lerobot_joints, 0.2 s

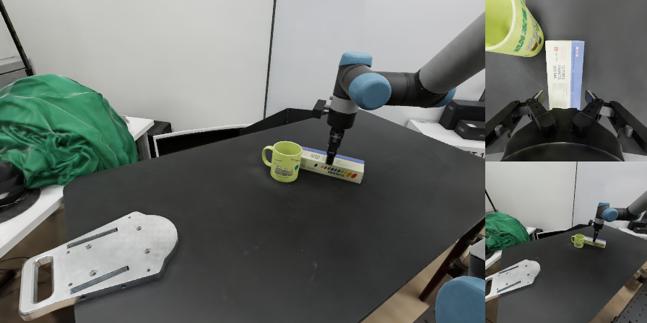R joints -215 -54 100 -137 -90 -70, 586 -247 54, 0 -1 -100, 57 -82 1, 85. Camera 144 380 475, 70 -47 -54, -53 -85 4
{"j1.pos": -215.0, "j2.pos": -53.9, "j3.pos": 100.4, "j4.pos": -136.9, "j5.pos": -90.0, "j6.pos": -69.6, "grip.pos": 100}

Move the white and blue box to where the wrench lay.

{"j1.pos": -215.0, "j2.pos": -53.2, "j3.pos": 100.4, "j4.pos": -137.4, "j5.pos": -90.0, "j6.pos": -69.6, "grip.pos": 100}
